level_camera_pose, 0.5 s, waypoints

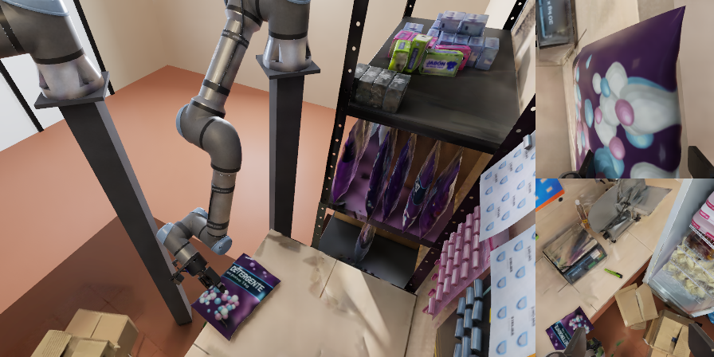R -483 -25 387, 13 89 -43, -96 1 -27, 88. L -166 1047 494, 70 45 -55, -36 89 28, 79. Camera 1064, 0 69 72, 100 0 0
R379494347513589457404501473088 L459762373570545445464589528079

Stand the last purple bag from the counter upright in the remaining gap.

L459762374570545445465589528013
